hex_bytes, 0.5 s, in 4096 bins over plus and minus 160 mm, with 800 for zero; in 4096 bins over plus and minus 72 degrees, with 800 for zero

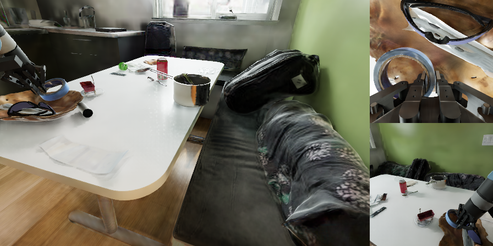R -513 240 617, 7 92 38, -93 20 -31, 13. Camera 330, 2 50 86, 100 -4 0

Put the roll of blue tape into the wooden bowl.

87584694280680A7F2FFE
